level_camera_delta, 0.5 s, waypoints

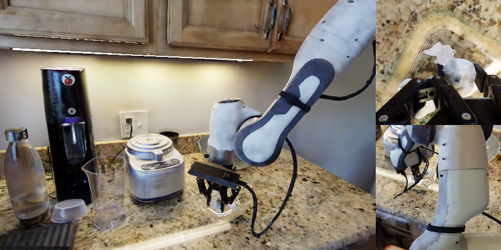R 109 443 554, 0 100 0, -89 0 46, 42. Camera 465, 1 30 95, 100 -5 0

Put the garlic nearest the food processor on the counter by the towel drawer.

R523392505500499500460
